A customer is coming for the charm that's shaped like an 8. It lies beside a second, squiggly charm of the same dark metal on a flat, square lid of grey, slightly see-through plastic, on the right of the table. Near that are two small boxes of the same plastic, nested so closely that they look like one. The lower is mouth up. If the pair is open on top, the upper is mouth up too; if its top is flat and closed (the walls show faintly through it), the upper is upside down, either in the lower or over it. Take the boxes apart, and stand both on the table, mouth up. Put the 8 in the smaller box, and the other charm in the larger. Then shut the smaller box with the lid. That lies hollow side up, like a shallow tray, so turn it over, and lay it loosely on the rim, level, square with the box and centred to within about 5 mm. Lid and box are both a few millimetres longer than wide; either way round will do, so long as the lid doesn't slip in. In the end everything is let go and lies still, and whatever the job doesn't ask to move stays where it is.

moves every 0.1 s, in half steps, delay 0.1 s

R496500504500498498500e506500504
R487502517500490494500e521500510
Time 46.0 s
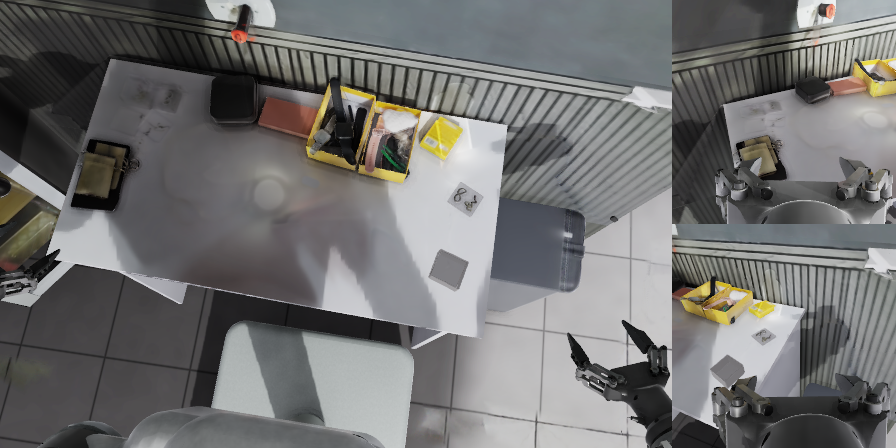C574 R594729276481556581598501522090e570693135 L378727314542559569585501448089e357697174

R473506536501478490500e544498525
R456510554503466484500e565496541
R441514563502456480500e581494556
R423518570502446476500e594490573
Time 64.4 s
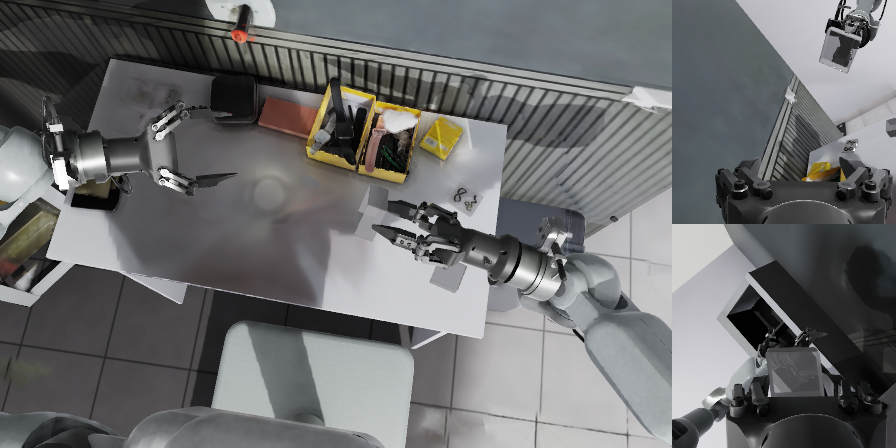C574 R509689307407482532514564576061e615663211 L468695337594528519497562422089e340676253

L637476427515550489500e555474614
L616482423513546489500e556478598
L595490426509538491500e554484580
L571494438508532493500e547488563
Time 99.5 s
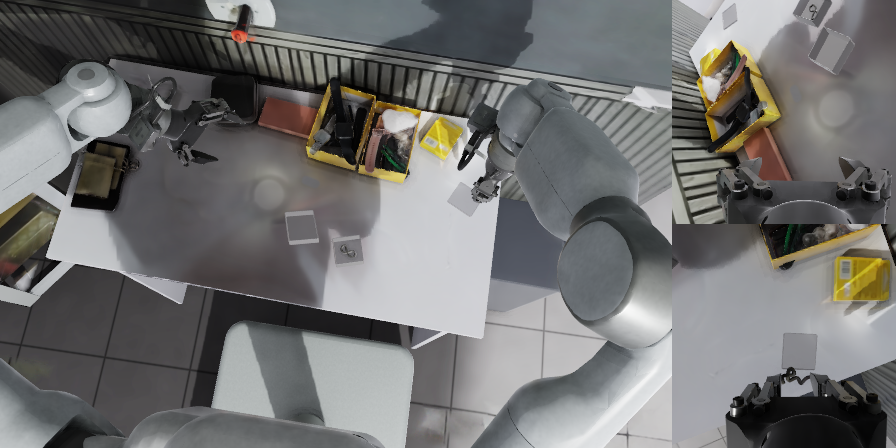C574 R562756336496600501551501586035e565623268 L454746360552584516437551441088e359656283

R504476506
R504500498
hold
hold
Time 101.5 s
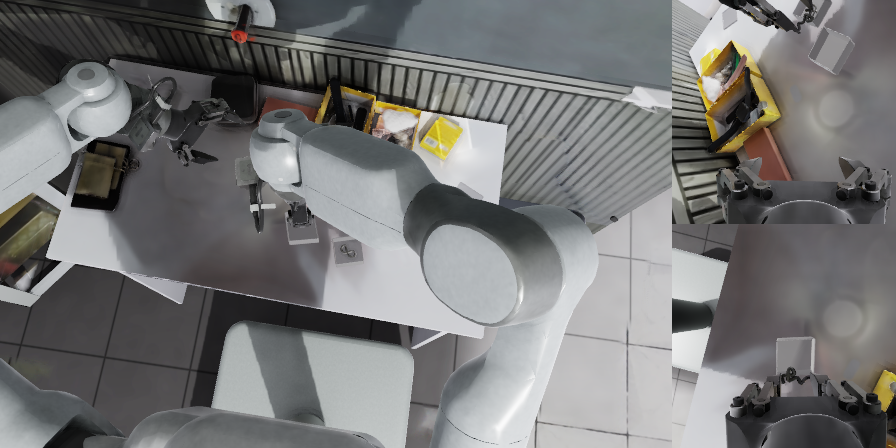C574 R482753322496600500486500599035e537622277 L454746360552584516437551441088e359656283

hold
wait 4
R500536502e499522516
R500604502e496562546
R503624492e492576553
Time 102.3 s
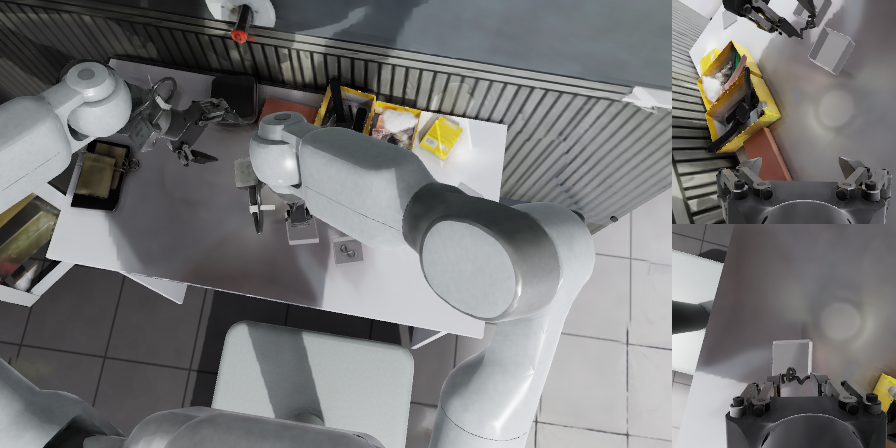C574 R481759324496600502486498599035e537624279 L454746360552584516437551441088e359656283

R505574484e494546531
R502520494
R500500504
hold
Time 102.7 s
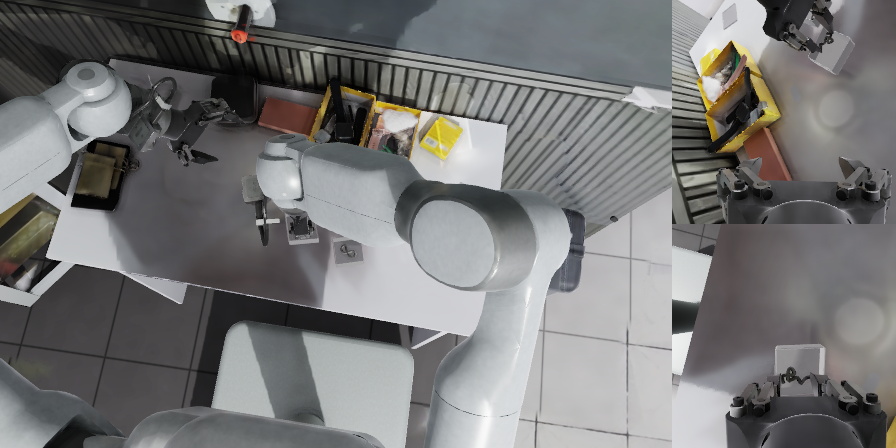C574 R481771322496600500486500599035e537632285 L454746360552584516437551441088e359656283

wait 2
R496510504
R494518506
R494514502
R496510498
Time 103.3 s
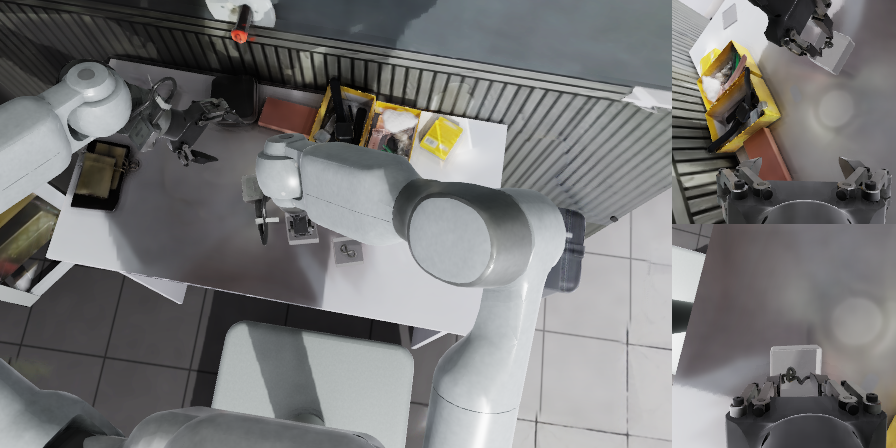C574 R481773323496600500486499599035e536634286 L454746360552584516437551441088e359656283

R496512498
R498510498
R498508498
R498508500e511516507
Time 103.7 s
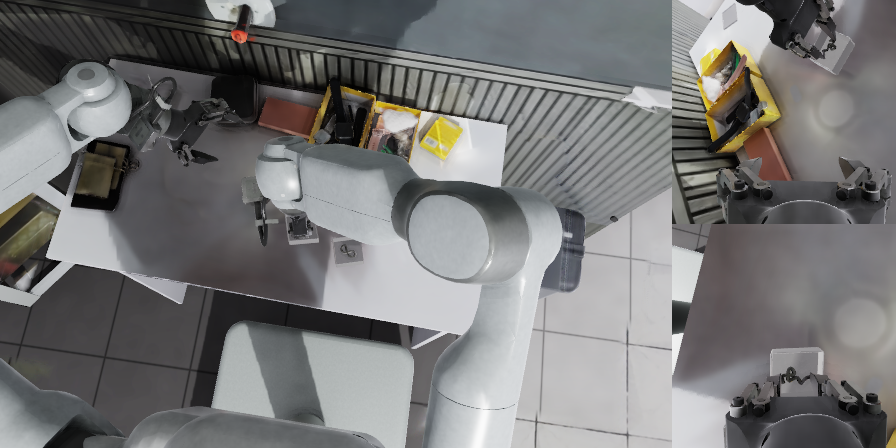C574 R481775323496600500486499599035e537636287 L454746360552584516437551441088e359656283

R498510498e513516507
R498510496
R500508500
R500508500
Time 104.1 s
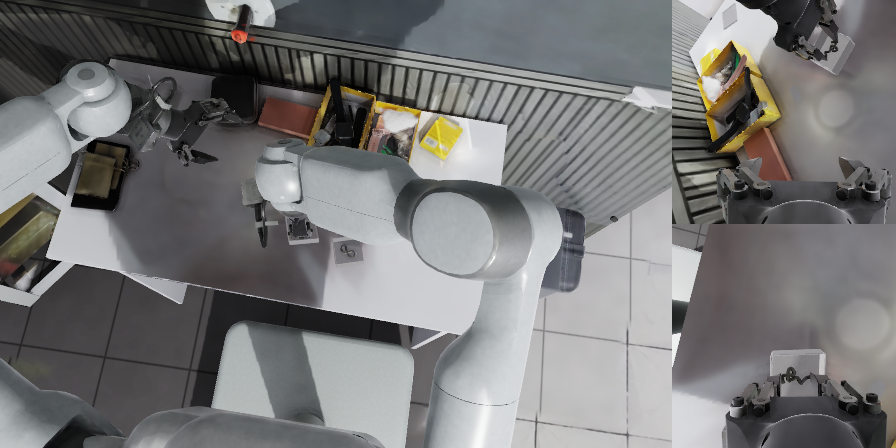C574 R480777323496600500485499599035e538638288 L454746360552584516437551441088e359656283

R500506500
hold
hold
hold
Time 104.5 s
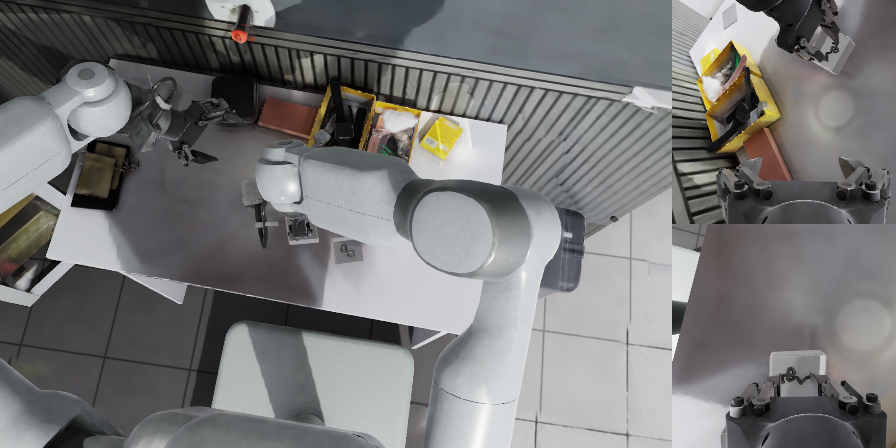C574 R480778323496600500485499599035e538639288 L454746360552584516437551441088e359656283

R502500500500498500514
hold
hold
R500500500500500500492
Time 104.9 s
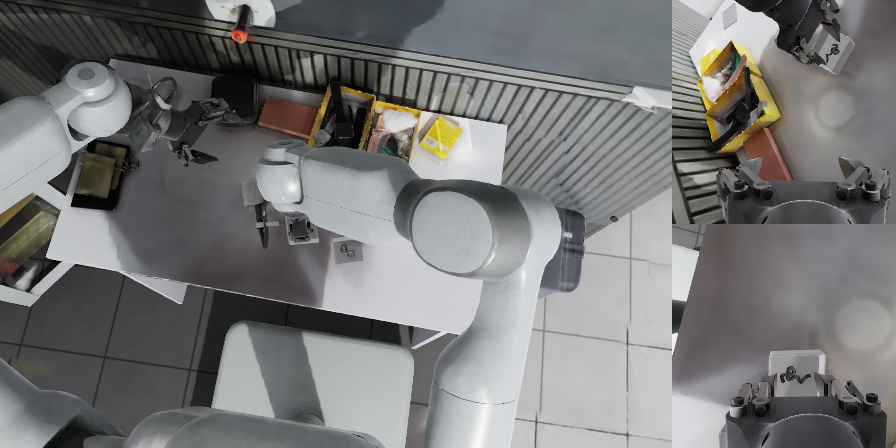C574 R480778323496600500485499599046e538639288 L454746360552584516437551441088e359656283

R500500500500500500490
R500500500500500500493
hold
hold
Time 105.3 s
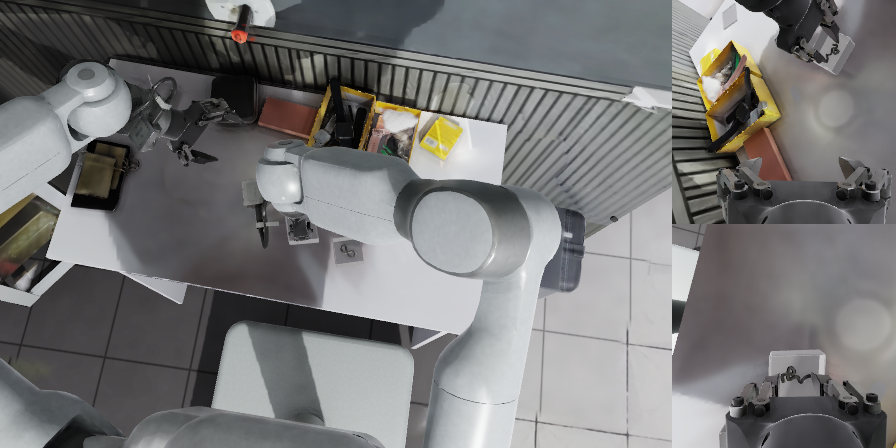C574 R480778323496600500485499599038e538638288 L454746360552584516437551441088e359656283

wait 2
R500460500
R500420500
R497436508
R496476506
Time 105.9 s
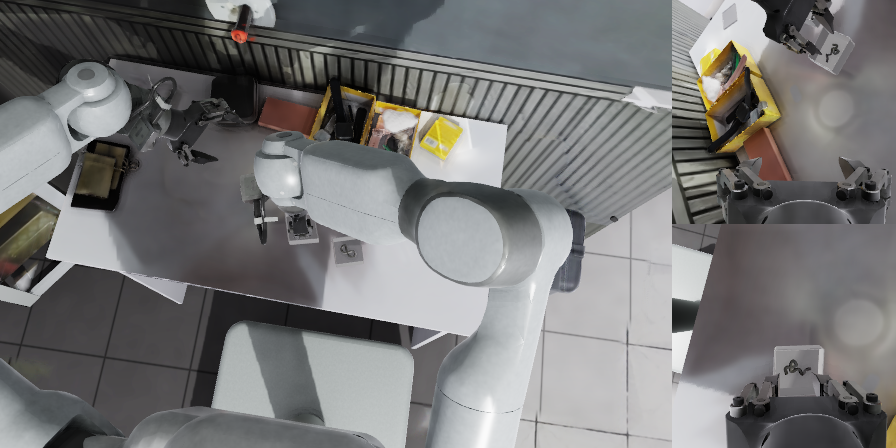C574 R481769323497600500485500599038e538634286 L454746360552584516437551441088e359656283

hold
hold
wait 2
R498458502e503474484
R498380502e506430451
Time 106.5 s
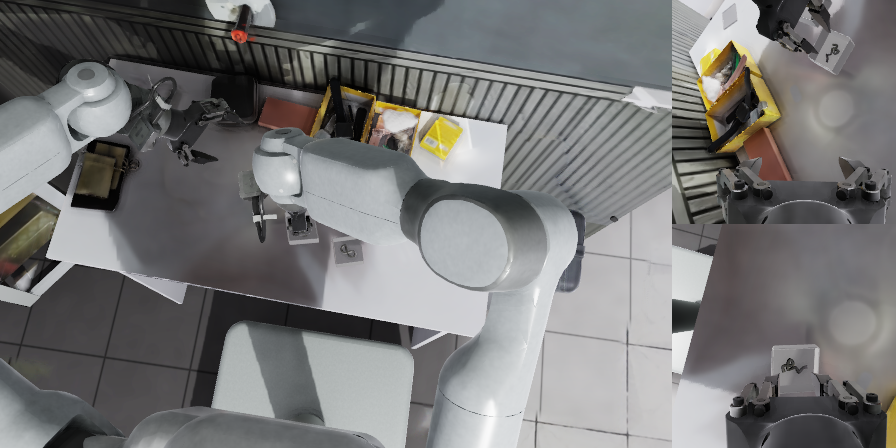C574 R481767323497600500485500599038e539631284 L454746360552584516437551441088e359656283

R497356508e507418439
R497414514e503452462
R500478506
hold
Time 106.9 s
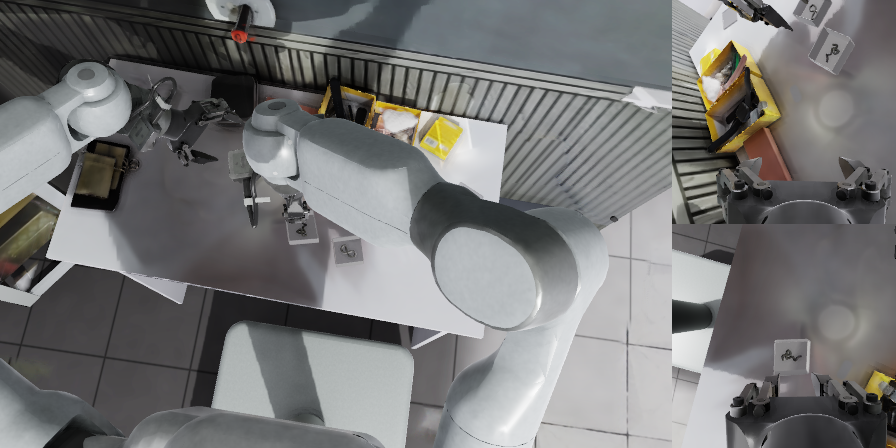C574 R480748323496600500485499599038e540621276 L454746360552584516437551441088e359656283

hold
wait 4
R532500520500510500500e516502499
R617502565502536502500e558506491
R729512600504566502500e609516481
